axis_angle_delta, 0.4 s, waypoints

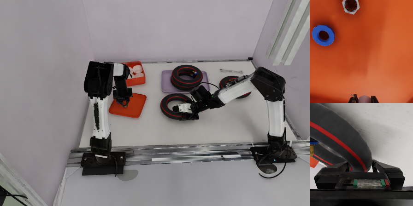R 242 10 30, 22 64 -74, -92 -11 -37, 43. L 327 315 42, -3 -5 -100, 10 -99 5, 11. Camera -560 187 939, 71 -3 -71, -4 -100 0

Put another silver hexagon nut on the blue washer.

right position: -0.3 -0.3 -0.4; rotation: -0.45 0.89 -0.07 1.5; gripper: 3.2
left position: -0.2 -12.8 4.7; rotation: -0.99 -0.10 0.02 26.4; gripper: 0.0
